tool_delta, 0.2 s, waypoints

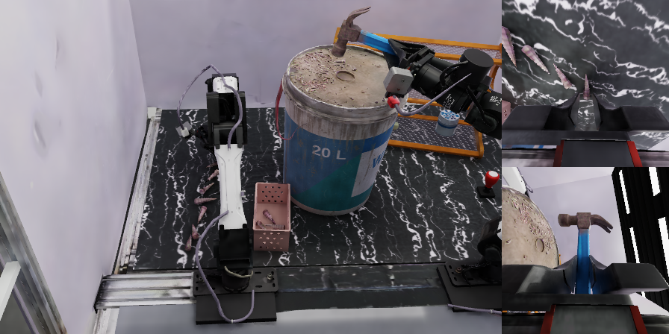R 293 508 984, -76 -22 61, 23 -97 -7, 25. L -103 972 1182, -36 92 -18, -40 2 92, 30. Camera 997, 0 65 76, 100 0 0

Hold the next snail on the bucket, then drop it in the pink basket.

R500500500500500500475 L495501509500500501496
